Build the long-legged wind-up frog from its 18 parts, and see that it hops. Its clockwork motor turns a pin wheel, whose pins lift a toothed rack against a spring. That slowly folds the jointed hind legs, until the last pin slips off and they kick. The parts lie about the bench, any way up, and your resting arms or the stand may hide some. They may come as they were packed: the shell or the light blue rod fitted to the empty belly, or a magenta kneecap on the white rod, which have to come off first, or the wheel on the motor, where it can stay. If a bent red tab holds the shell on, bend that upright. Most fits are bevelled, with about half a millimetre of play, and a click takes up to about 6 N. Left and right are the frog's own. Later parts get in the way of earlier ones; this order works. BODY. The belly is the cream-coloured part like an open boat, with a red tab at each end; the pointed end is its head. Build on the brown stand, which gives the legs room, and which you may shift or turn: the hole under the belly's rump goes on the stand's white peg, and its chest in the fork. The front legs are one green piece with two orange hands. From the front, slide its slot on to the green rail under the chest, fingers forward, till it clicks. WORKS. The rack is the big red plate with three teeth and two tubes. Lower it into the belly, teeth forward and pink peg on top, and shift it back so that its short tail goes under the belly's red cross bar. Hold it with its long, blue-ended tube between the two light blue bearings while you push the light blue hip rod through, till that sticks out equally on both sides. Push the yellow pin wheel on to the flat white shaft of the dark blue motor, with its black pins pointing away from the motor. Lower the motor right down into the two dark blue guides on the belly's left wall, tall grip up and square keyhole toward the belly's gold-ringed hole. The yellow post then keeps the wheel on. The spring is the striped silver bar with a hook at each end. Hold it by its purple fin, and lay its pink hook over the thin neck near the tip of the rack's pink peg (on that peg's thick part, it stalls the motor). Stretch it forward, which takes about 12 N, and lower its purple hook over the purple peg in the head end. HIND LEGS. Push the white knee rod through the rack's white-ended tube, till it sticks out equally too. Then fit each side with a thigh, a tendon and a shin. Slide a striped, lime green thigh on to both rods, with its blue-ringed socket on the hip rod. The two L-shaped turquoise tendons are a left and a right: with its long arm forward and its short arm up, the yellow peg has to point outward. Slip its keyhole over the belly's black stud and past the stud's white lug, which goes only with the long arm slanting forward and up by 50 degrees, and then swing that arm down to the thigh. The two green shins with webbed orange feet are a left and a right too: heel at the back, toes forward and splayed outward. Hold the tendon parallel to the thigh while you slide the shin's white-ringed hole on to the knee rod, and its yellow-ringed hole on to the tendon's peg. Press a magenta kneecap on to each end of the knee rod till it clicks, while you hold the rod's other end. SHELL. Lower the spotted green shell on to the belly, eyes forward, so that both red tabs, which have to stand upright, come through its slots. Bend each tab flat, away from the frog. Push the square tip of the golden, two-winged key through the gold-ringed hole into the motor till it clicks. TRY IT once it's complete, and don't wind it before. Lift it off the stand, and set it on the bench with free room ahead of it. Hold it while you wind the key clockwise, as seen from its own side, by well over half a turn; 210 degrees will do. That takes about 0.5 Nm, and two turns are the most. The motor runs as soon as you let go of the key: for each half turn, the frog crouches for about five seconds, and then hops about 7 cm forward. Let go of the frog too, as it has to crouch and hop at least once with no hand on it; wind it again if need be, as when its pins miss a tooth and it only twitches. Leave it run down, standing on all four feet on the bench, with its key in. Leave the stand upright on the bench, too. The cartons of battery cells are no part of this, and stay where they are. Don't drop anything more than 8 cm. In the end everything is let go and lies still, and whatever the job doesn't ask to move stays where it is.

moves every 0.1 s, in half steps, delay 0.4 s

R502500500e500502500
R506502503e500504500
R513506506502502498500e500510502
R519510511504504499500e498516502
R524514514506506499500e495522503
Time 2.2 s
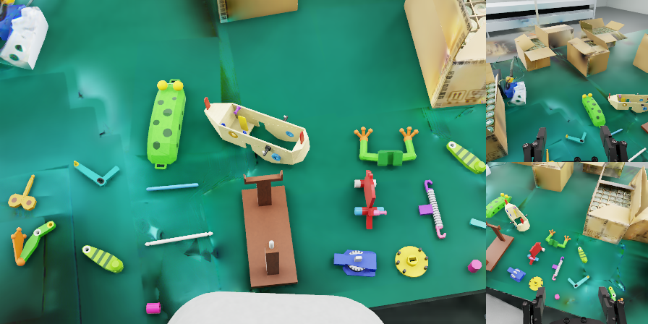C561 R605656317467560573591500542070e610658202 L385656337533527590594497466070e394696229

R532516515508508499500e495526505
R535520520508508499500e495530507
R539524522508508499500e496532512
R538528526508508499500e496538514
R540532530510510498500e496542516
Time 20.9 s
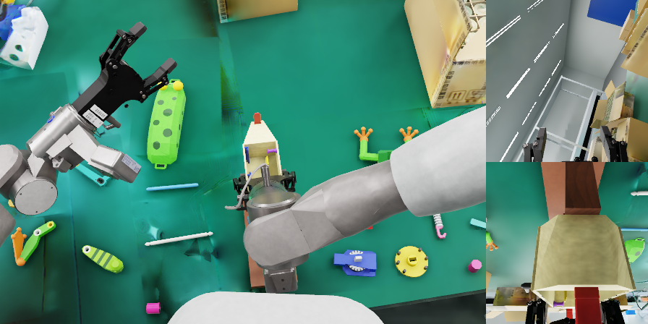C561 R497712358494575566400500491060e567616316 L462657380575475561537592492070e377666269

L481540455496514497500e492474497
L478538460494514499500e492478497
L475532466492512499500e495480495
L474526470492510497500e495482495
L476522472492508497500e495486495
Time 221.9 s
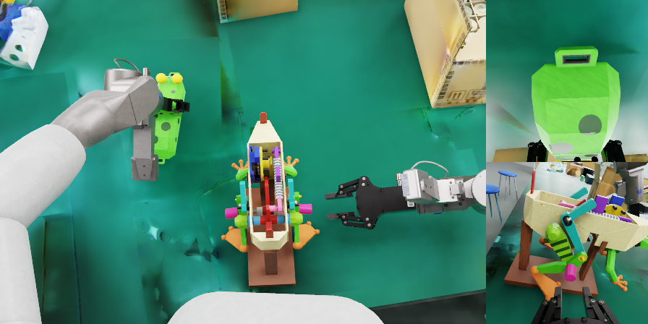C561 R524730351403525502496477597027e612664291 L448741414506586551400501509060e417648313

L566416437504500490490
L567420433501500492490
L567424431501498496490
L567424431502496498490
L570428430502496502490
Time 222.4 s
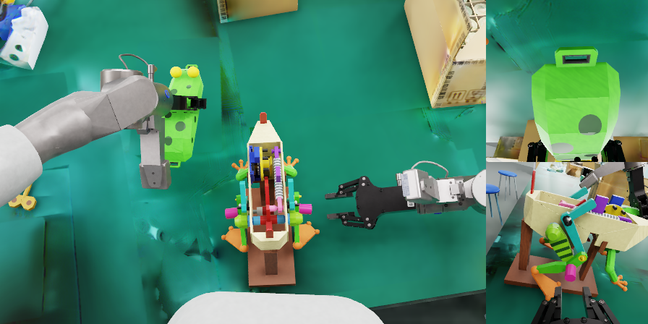C561 R524730351403525502496477597027e612664291 L461720400515583553401510511060e403634307

L572430430499496504490
L576436427501498506490
L576438427500496510490
L577456419496494512490
L581464419496492514490
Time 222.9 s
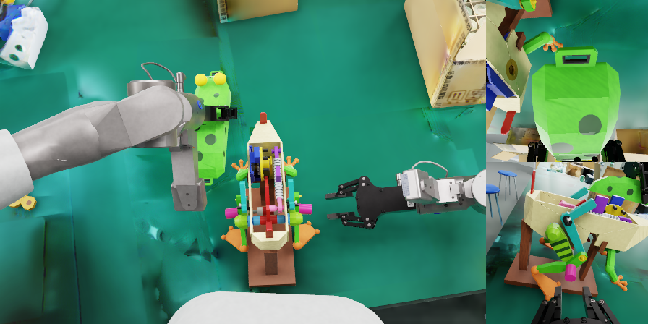C561 R524730351403525502496477597027e612664291 L477703382513584553401511506060e402626304

L560500440496494510490e579450510
L542528466499496506490e566458504
L507524491501496506490
L503506496
L498496502
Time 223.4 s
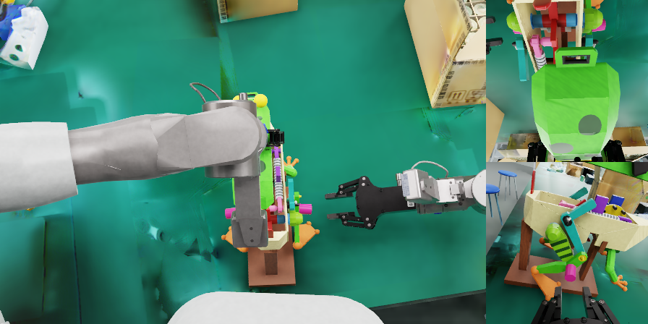C561 R524730351403525502496477597027e612664291 L495693363501586550400503498060e415617308

L498496502
hold
hold
hold
hold
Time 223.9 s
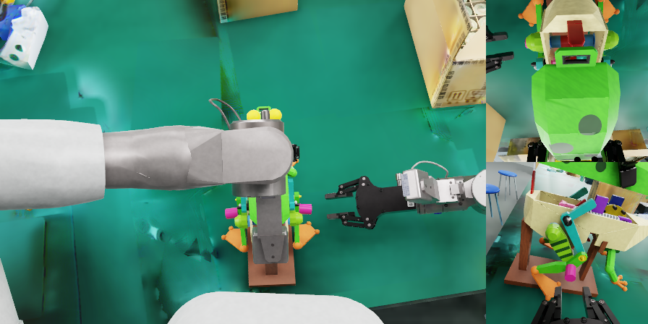C561 R524730351403525502496477597027e612664291 L498697360498587550400500497060e423612308

hold
L497510504
L497520506502500498490
L497516504e507490497
L498510498e507488495
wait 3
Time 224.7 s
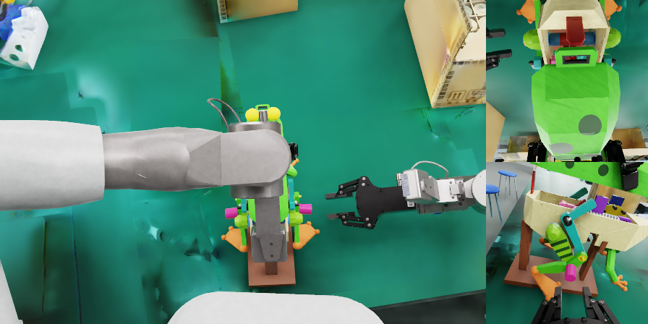C561 R524730351403525502496477597027e612664291 L497698361499586551400501496060e423612308

hold
L502504500
L502506500
L500508498500502502490
L500510498e519480495
L500512498e521478493
L498508502
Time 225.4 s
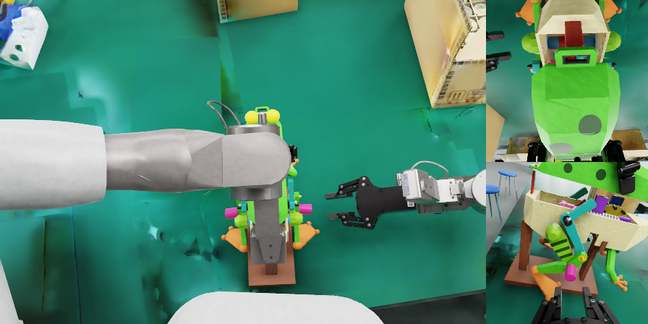C561 R524730351403525502496477597027e612664291 L497699361499586551400501497060e424611308

L498508502
L500508500
L500508500
L500506500e509492497
Le509492497
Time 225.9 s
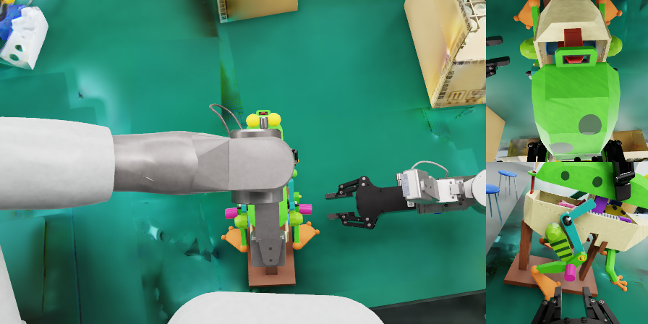C561 R524730351403525502496477597027e612664291 L498701361499586551400500498060e426608307

hold
hold
hold
L500510502
L500520502
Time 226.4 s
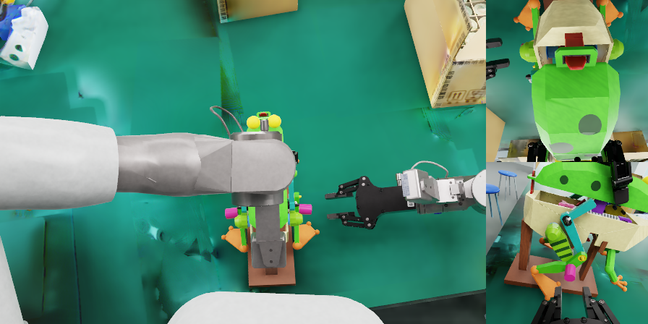C561 R524730351403525502496477597027e612664291 L498702361499586551400500498060e427608307

L498526500
L498524500
L498520500
L498516500
L498510500
L498504500
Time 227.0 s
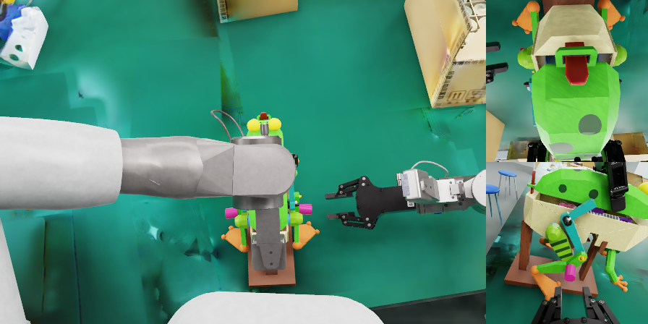C561 R524730351403525502496477597027e612664291 L498705361499586551400500498060e428609308

hold
hold
R491474535495504491473
R481448570490508484473
R472422589490508484485
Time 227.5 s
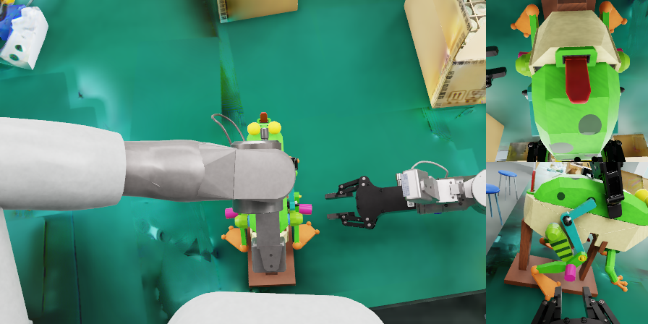C561 R524730351403525502496477597027e612663292 L498707361499586551400500498060e428610308

R468420588491508482500
R461420585489510478500
R455418580486512474500
R445416570483514469500
R439416565479514466500
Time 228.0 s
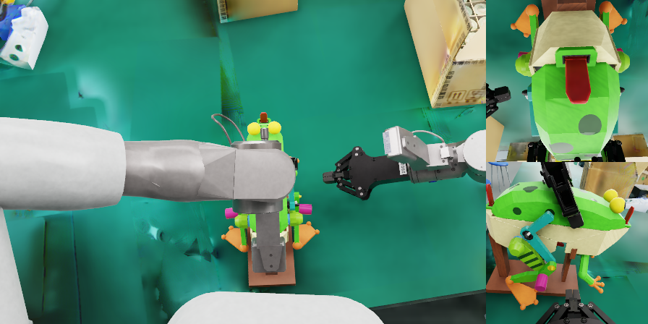C561 R521720365408538505500487599000e609657297 L498707361499586551400500498060e428610308

R427416553476516460500
R422420547473520453500
R416446495473520451500
R416474453473520453500
R448492458484508473500
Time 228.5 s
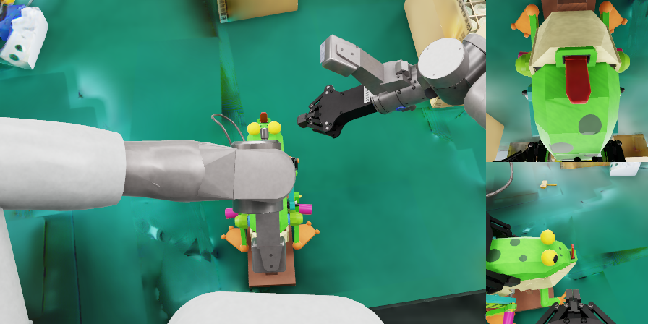C561 R510705381423563507513505599000e600644307 L498707361499586551400500498060e428610308

R478494486497500491500
hold
hold
hold
hold
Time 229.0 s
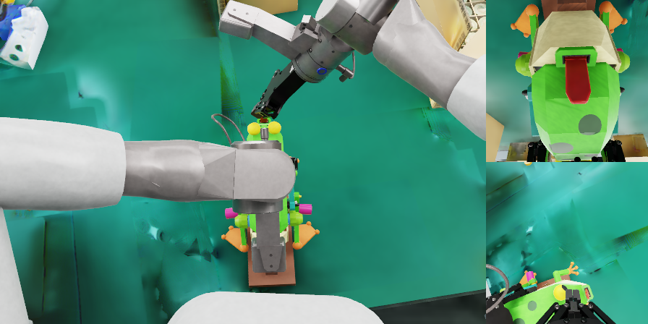C561 R494696378448586501531518593000e581631317 L498707361499586551400500498060e428610308

R502516500
R502532500
R500536502
R499530506498500502500
R500516516
R499508518
R501508522
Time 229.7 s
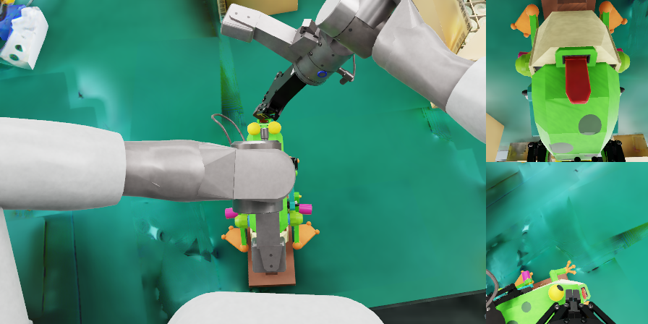C561 R495699379449586502532517593000e580632317 L498707361499586551400500498060e428610308

R501512520
R501516518
R500520516
R500524512
R501524508
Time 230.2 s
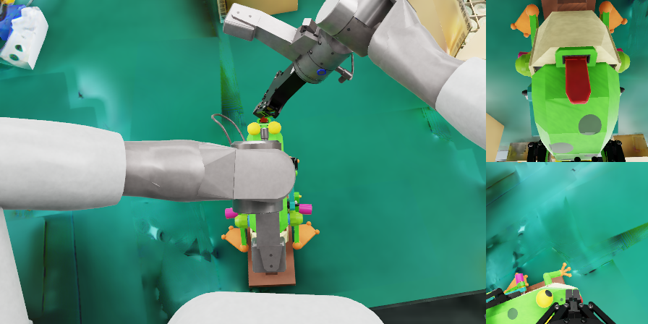C561 R495703383448585501532519593000e577634318 L498707361499586551400500498060e428610308

R502516502
R502510500
R502506498
R502506498
R500506498
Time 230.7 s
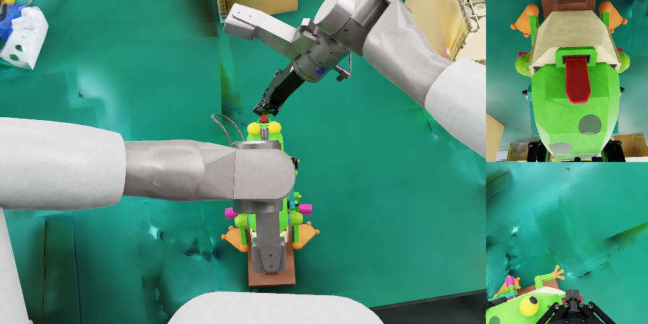C561 R494706386448585501532518593000e574636319 L498707361499586551400500498060e428610308

R500506498
R500504498
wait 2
R502478498
R505452497502498500500
R539450482511496510500
R575462463519492519500
R599480449523492524500
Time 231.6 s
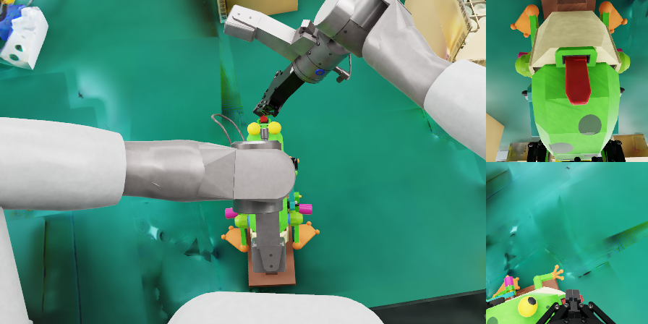C561 R495706385449586501532519593000e578636318 L498707361499586551400500498060e428610308

R598484442526490526500
R581484423533486533500
R568484411541484539500
R543486395546482546500
R525488391549482548500
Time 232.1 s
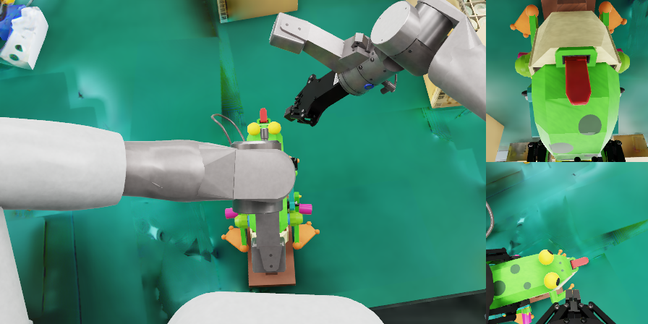C561 R510700378438578509524508597000e598635307 L498707361499586551400500498060e428610308

R498494384547480548500
R477494389546480546500
R442496406537482538500
R419498425529486533500
R399494436526486528500
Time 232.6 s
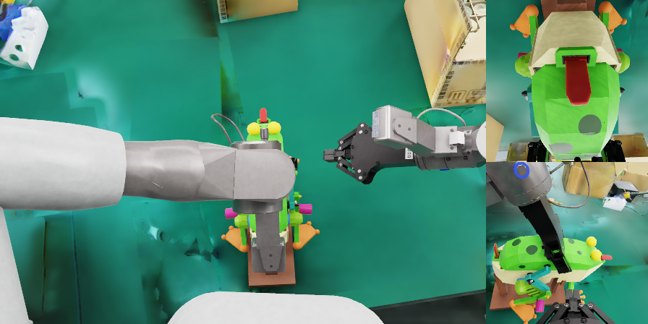C561 R520695355412542522511472595000e623645279 L498707361499586551400500498060e428610308

R394496441522486526500
R433496463514490516500
R478498488503496505500
R501496506
R501496506
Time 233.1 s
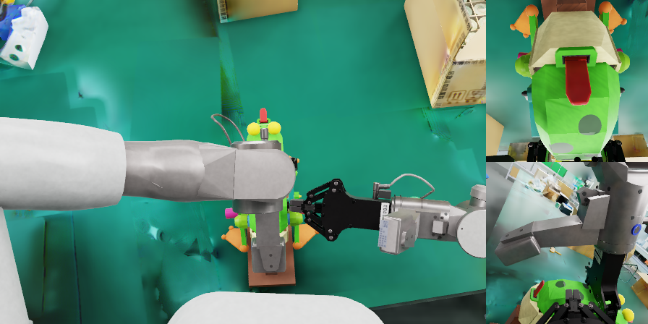C561 R503694335402506518512445583000e623651278 L498707361499586551400500498060e428610308

R501494506
R501494506
R501496504
hold
hold
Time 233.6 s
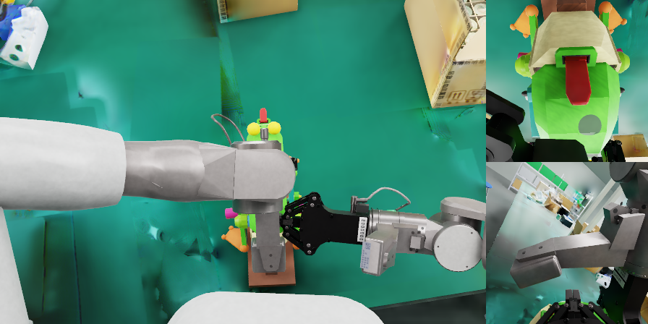C561 R497694331401501514511443581000e620655283 L498707361499586551400500498060e428610308

hold
R500516502
R500532502
R497532493
R498526488
R497516481
R498508475
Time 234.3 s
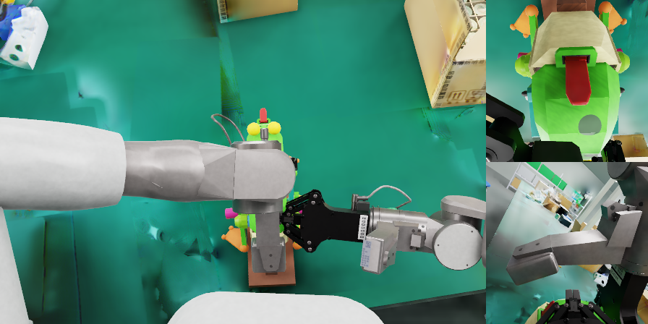C561 R498695332401501515512442581000e620655283 L498707361499586551400500498060e428610308

R498508473
R498512471
R498518475
R500522476
R499524482
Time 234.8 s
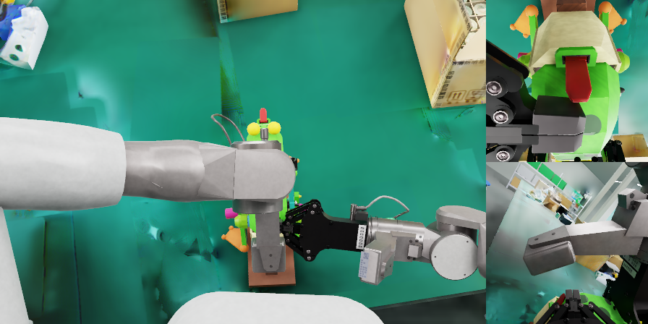C561 R498699330401501516512442580000e619657283 L498707361499586551400500498060e428610308

R498528484
R498520488
R499512492
R499508494
R499508494
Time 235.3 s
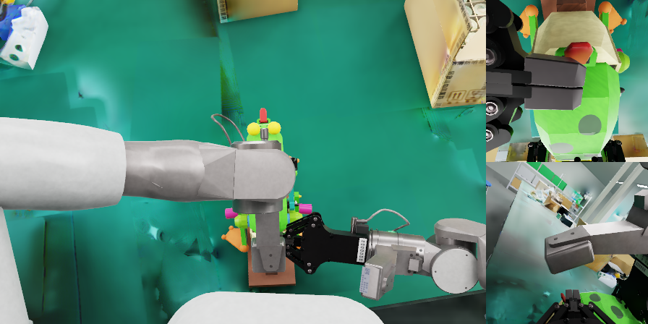C561 R498702326401500515512442580000e620658282 L498707361499586551400500498060e428610308

R499506494
R499506494
R499506496
R499504496
hold
hold
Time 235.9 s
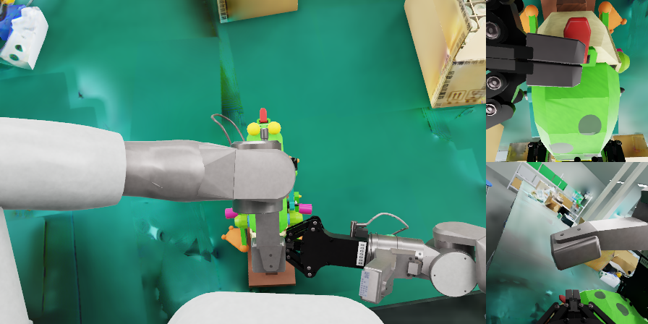C561 R498704325401501515512442581000e619659282 L498707361499586551400500498060e428610308

R510488500
R518476499 L502500500
R540474504
R556474507
R563482510 L500500502500498500514
R565484510 L500500500500498500511
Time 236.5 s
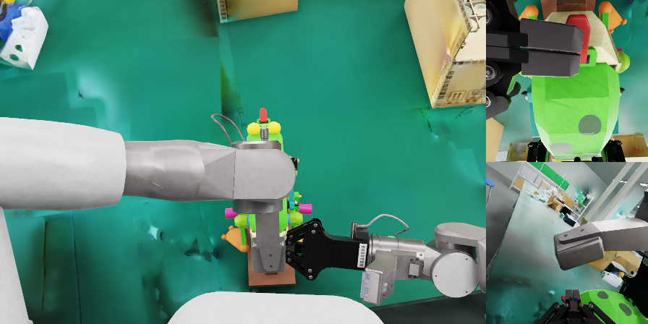C561 R499703324401502514511443581000e620658281 L498707361499586551400500498060e428610308

R541488510 L502476486500500500509
R515492510 L504454472
R501492504 L503436468501500496500
R501492504 L501434468
R499492504 L461458480500480474500e425480460
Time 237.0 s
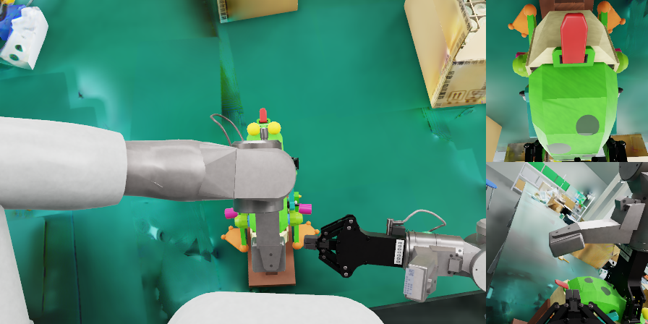C561 R512700325401502514511443581000e625653273 L497707360497586550400499496069e427609307

R499492504 L420484494499462453500e368510449
R501492504 L386504503496452447500
R500494502 L389514499495454443500
L389526499493454442500
L389532499492452444500
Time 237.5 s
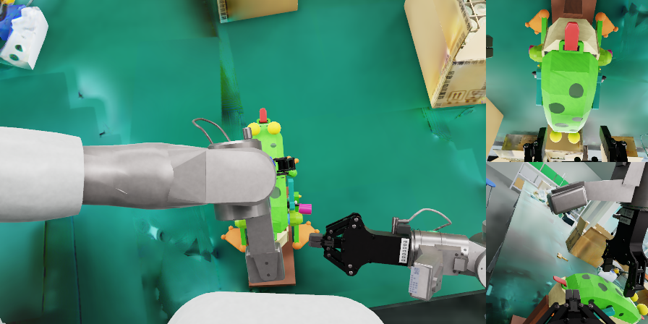C561 R512700325401502515511443581000e625653272 L489696354506586550403517483069e413607298

L391538499492452444500
L393540500492452444500
L392544502492452444500
L392544502494454446500
L388546503494452446500
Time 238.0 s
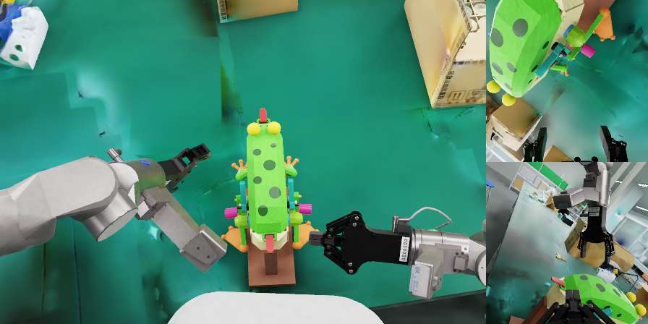C561 R512699325401501515511443581000e625653272 L462702355528580554437557447069e380625276

L390546505494452446500
L388550505494454448500
L388552503494454450500
L388554503494454450500
L390554503494456450500
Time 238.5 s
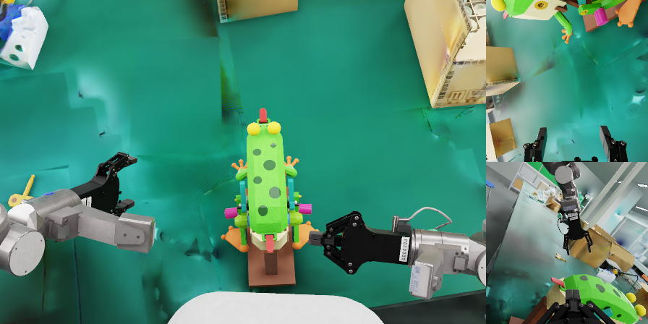C561 R512699325401501515512443581000e625653272 L439711356540567563490571431069e369642250

L390558503493456452500e500490516
L390560503493456452500e499490534
L397568500491460454500
L399572499493460454500
L403574501493462456500
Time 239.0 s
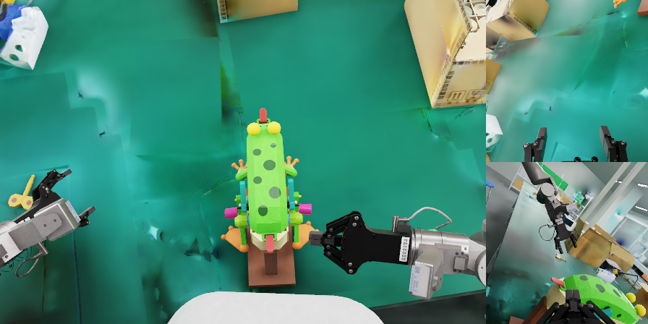C561 R512699325401501515512443581000e625653272 L413722358541550577551558436069e369646241

L407580500492464458500
L411578500492464460500e510548550
L413580499492464458500e515562537
L446548496498480475500
L487524494
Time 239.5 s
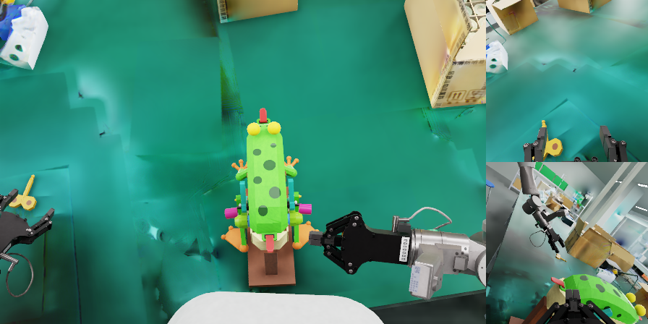C561 R512699325401501515512443581000e625653272 L384738360527536589592518465069e369648254

hold
L501498504
L501496504
L501496504
hold
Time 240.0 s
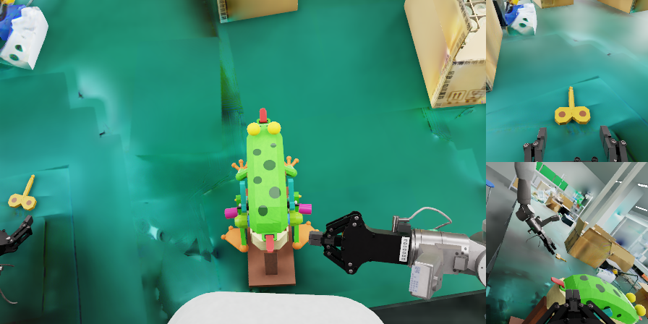C561 R512699325401501515512443581000e625652272 L373749359520535591598500479069e371655261

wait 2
R492480515514494476540 L504504515
R485460530530486450540 L508508530500498502500
R481438542539484445540 L509510534
R479444541541484446540 L508508528
R478458539539482445528 L502508525502500502493
R476468539539480443515 L503510523500500502493
R476476539539480443500 L502508512500500500495
R474478536539480443500 L500504502
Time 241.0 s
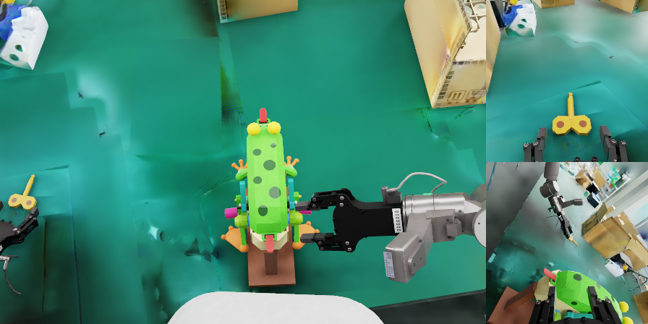C561 R510694331408538509478429567055e625646274 L375750365519535592598500480069e373657265

R474484536537480443500 L498502498500500500478
R474488536537480443500 L498502498500500500478
R476494539537482443500 L498502498500500500485
R476496539537482443500 L498500500500500500488
R476510537535482441500 L498500500498500500488
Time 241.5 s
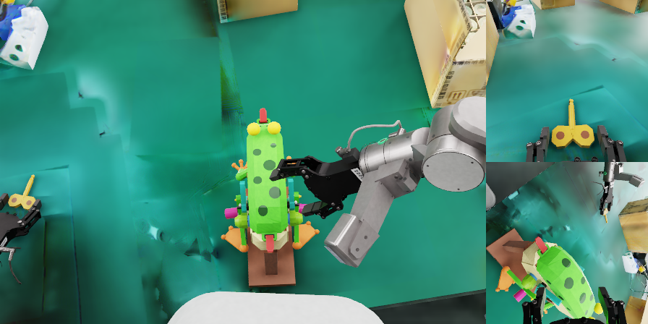C561 R505690341437576515431437536070e615636290 L375751368519534592598501479056e374659268

R476520535535482441500e378416556 L498500500498500500488
R476532535534482438500e364414544
R484536540536482437500
R488524522520488463500
R495512503504496488500e465482501
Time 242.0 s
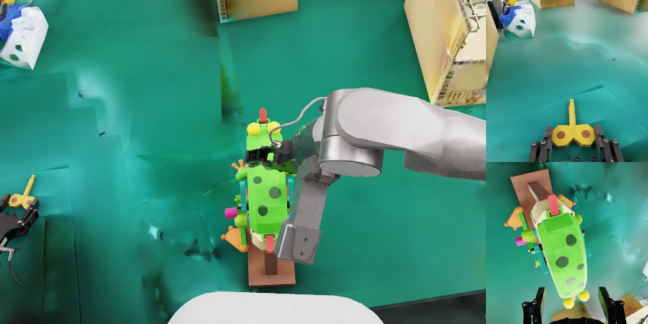C561 R500692351478590537404473508070e594622307 L375751368519535592598501479053e374659267

R504500503e495486495
R504500503
hold
hold
hold
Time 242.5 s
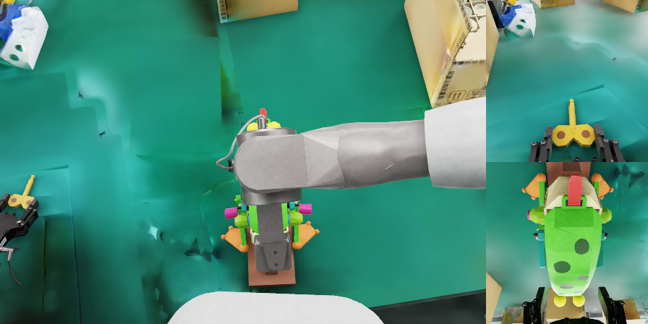C561 R498697356499587549400500498070e574612313 L375751368519535592598501479053e373658267

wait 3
R500516512 L502470500502502502490
R501534522502500498500 L504438501
R503542523e475496504 L536426502517514511490
R501540518e475490502 L575430499531528523490
R503528523 L602452494536538528490
R501528520 L606458494540540530490
R500520510 L612466493540542532490
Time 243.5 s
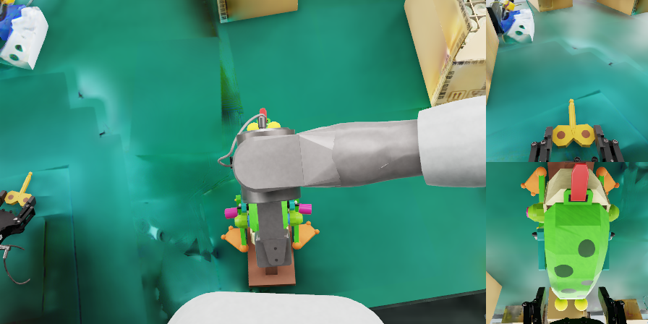C561 R498701359499586550400500498070e573613313 L377744367521534592597504476053e372655264

R502508500 L610466493538542532490e508524511
R498500500500500500478e493486495 L608464493540542532490e507522507
R498500500500500500478e491484495 L602460496541540533490
R500498502502500500486 L608464496540542532490
R502498502502500500489 L608460498540540532490
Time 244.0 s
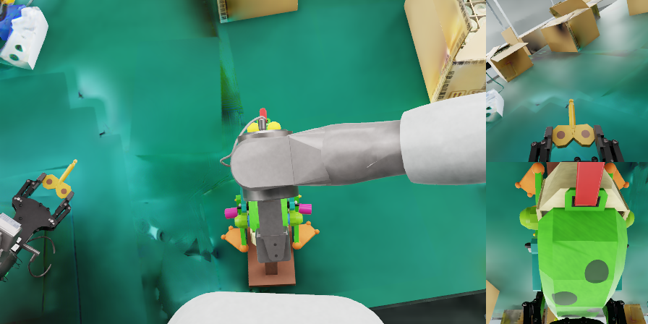C561 R498707363500586550400501498070e569613314 L407730365552511585573547450053e373656267

R502500500500500500489 L607456500541540533490
R502500500500500500489 L609452499542542531490
L611452499542544531490
R500500500 L611452499542542531490
Re493488495 L594462505529528519490
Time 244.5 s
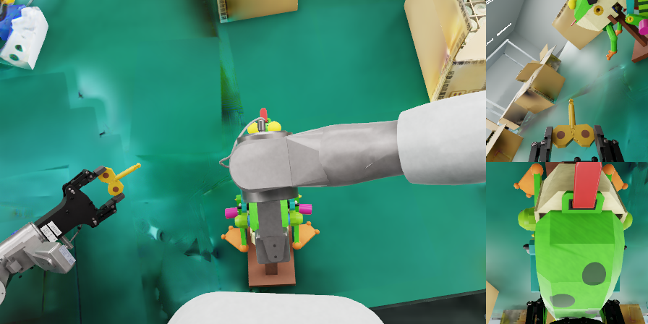C561 R498707362500586550400501498060e568611314 L432723363576505565536579451053e375659271

Re493488495 L582474505515514508490
L547492499505506505490
L518494499
hold
hold
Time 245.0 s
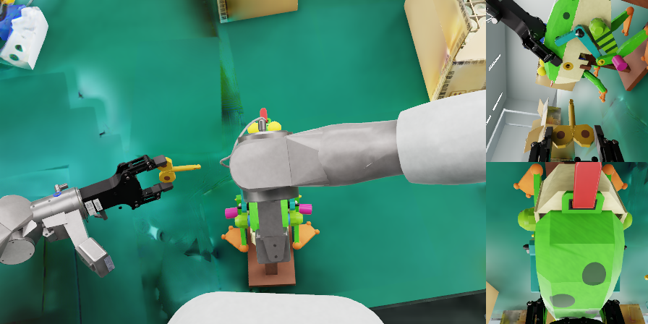C561 R498707362500586550400501498060e568611313 L457714362591510540502596473053e378657278

hold
L518498501
L538496502500502498490
L551494500
L550496502500504498490
L549498499
L548498501500504498490
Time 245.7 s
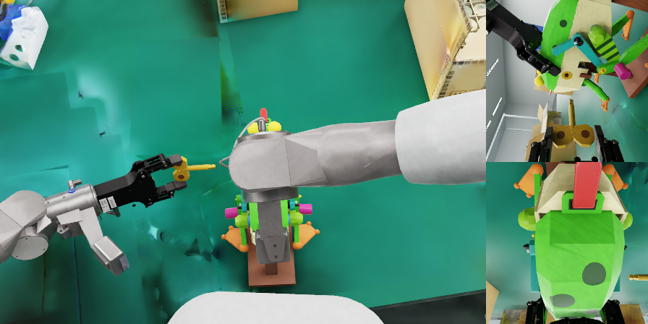C561 R498707362500586550400501498060e567610313 L464713362592510538500597474053e379657280

L531498499
L512500498
L500502500
hold
L502502498
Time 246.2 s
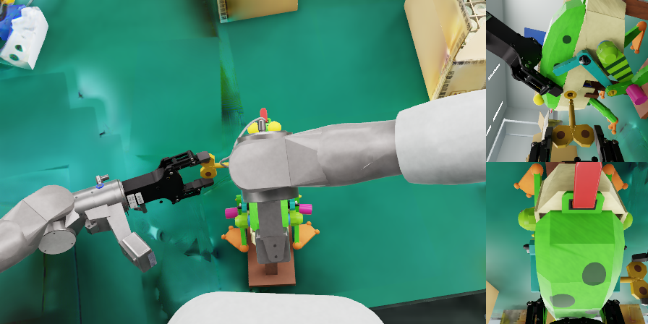C561 R498707362500586550400501498060e567610313 L475712362593509535500597475053e382659284

L506502499
L509502497500498500490
L510500498
L509500497
L508500499
L510500498
L510500498
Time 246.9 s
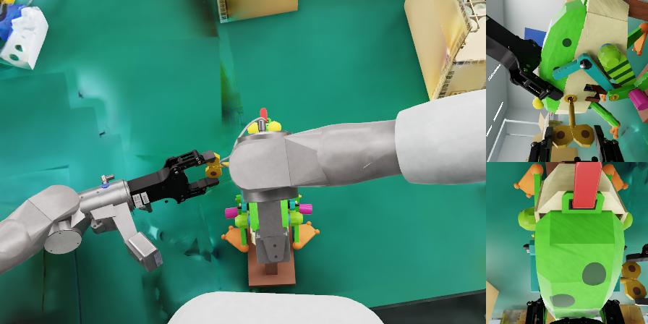C561 R498707362500586550400501498060e567610313 L476713362593509536500597475053e382659285

L510502498
L509500497
L505500497
hold
hold
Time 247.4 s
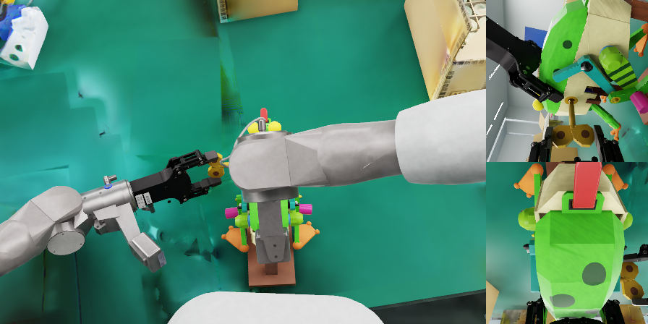C561 R498707362500586550400501498060e567610313 L477713363592509537501597475053e382659285

L506500499
L512500498
L514500498
L514500498
L514500498
L514500498
L510500500
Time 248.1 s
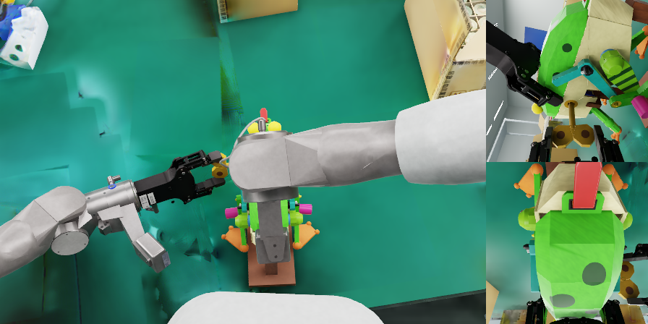C561 R498707362500586550400501498060e567610313 L479713362592509537501597475053e383659285

L508500499
L509500497
L509500497
L509500497
L509500497
